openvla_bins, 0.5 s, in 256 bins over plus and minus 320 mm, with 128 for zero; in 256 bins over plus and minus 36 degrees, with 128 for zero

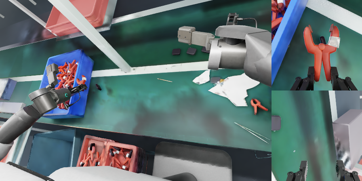R 299 -203 533, 42 -52 75, -11 -84 -53, 44. L -263 -11 831, 23 -19 96, 86 -43 -29, 24. Camera 710, -44 -35 -83

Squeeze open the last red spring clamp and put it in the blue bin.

128 128 128 128 128 128 154 79 118 149 117 129 128 0
